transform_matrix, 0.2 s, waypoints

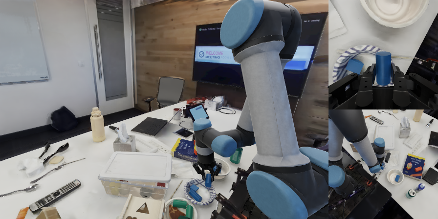R 326 -68 98, -17 -14 -98, -91 -36 21, 27. Camera 91 546 662, 62 -71 -34, -75 -66 3
matrix: 0.383 -0.909 -0.168 0.326 -0.922 -0.363 -0.135 -0.068 0.062 0.206 -0.977 0.098; gripper: 0.027

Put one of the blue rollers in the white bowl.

matrix: -0.308 -0.948 -0.079 0.327 -0.947 0.313 -0.069 -0.144 0.090 0.053 -0.995 0.123; gripper: 0.000
